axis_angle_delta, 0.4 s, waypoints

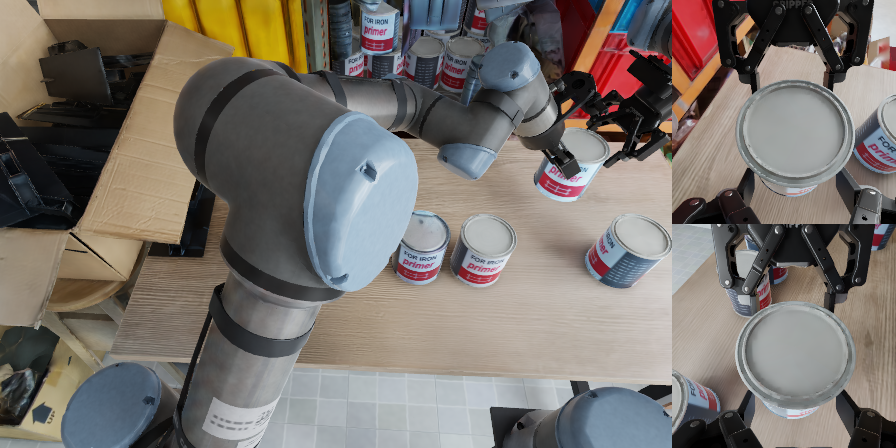R 533 -448 158, -21 58 -78, 94 34 0, 76. L 506 -373 160, 21 -58 -79, -94 -34 0, 76. Camera -109 4 754, 60 6 -80, 6 -100 -3

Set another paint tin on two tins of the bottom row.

right position: -1.8 3.4 1.8; rotation: 0.33 0.13 0.93 1.2; gripper: 7.6
left position: -2.0 2.4 2.2; rotation: -0.55 -0.40 0.74 0.9; gripper: 7.6
